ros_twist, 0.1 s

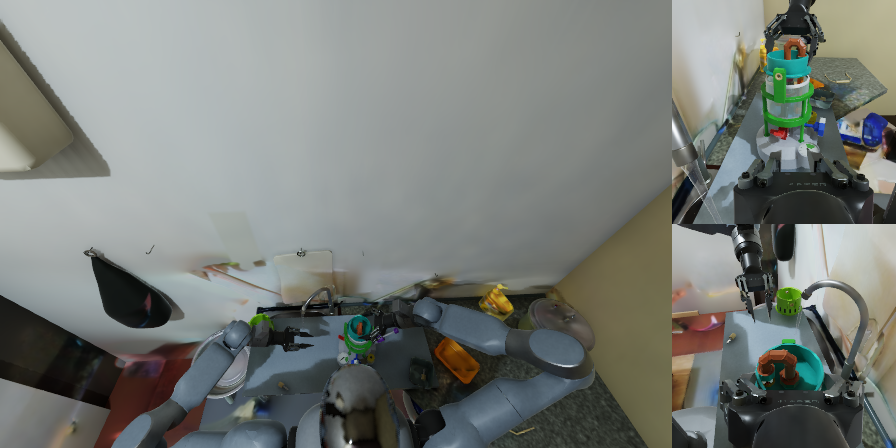R 381 -75 279, 14 74 -66, 98 -20 -1, 86. L 359 126 220, 5 -87 -50, -100 -6 0, 34. Camera -41 38 1313, 70 -3 -72, -5 -100 -1

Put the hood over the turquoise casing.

right_twist: {linear: {x: 0.000, y: 0.002, z: -0.019}, angular: {x: 0.00, y: 0.00, z: 0.00}}
right_gripper: {position: 0.071}
left_twist: {linear: {x: 0.000, y: 0.000, z: 0.000}, angular: {x: 0.00, y: 0.00, z: 0.00}}
left_gripper: {position: 0.034}
